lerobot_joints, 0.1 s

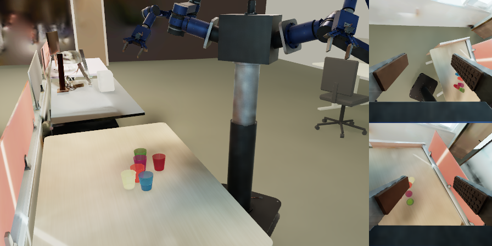R joints 2 -91 -153 120 48 -47, 354 -512 646, 76 2 -65, 33 -87 36, 75. L joints -72 -46 -140 80 -123 115, 287 481 705, 57 -2 -82, 47 -82 34, 75. Torso joints 334. Base. Head -47 46. Camera 1717 608 893, -81 -47 -34, -50 87 0
{"right_j1.pos": 1.8, "right_j2.pos": -91.0, "right_j3.pos": -153.2, "right_j4.pos": 120.2, "right_j5.pos": 47.8, "right_j6.pos": -46.7, "right_grip.pos": 100, "left_j1.pos": -72.0, "left_j2.pos": -46.5, "left_j3.pos": -139.9, "left_j4.pos": 80.2, "left_j5.pos": -122.7, "left_j6.pos": 114.6, "left_grip.pos": 100, "t1.pos": 334.0, "forward.pos": 0.0, "left.pos": 0.0, "turn_left.pos": 0.0, "pan.pos": -46.6, "tilt.pos": 46.1}

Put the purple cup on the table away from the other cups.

{"right_j1.pos": 1.6, "right_j2.pos": -91.0, "right_j3.pos": -153.2, "right_j4.pos": 120.3, "right_j5.pos": 47.7, "right_j6.pos": -46.8, "right_grip.pos": 100, "left_j1.pos": -73.2, "left_j2.pos": -43.3, "left_j3.pos": -138.0, "left_j4.pos": 79.2, "left_j5.pos": -123.7, "left_j6.pos": 112.9, "left_grip.pos": 100, "t1.pos": 322.2, "forward.pos": 0.0, "left.pos": 0.0, "turn_left.pos": 0.0, "pan.pos": -46.6, "tilt.pos": 46.1}
